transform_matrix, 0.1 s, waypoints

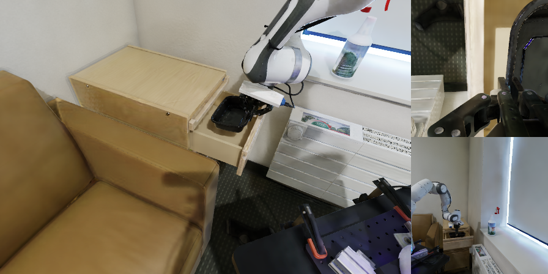R 622 23 -42, 7 10 -99, 69 72 12, 10. Camera 59 421 483, 67 -26 -70, -32 -95 5
matrix: -0.724 0.686 0.070 0.622 0.689 0.717 0.103 0.023 0.021 0.123 -0.992 -0.042; gripper: 0.010

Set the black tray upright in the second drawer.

matrix: -0.725 0.684 0.072 0.649 0.688 0.721 0.079 0.046 0.002 0.107 -0.994 -0.087; gripper: 0.000
